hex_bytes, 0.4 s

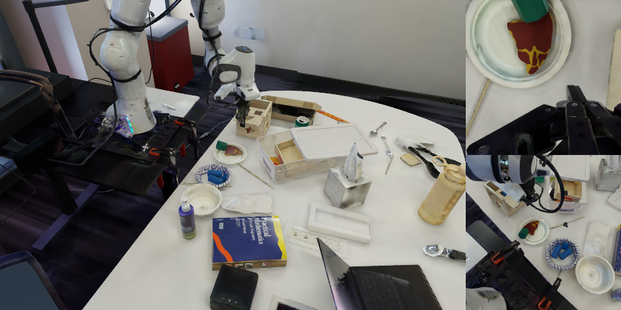R 43 842 1178, -1 100 0, 34 1 94, 0. Camera 984, 0 65 76, 100 0 0

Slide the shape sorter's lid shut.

80198080B8017FF7F5FFF
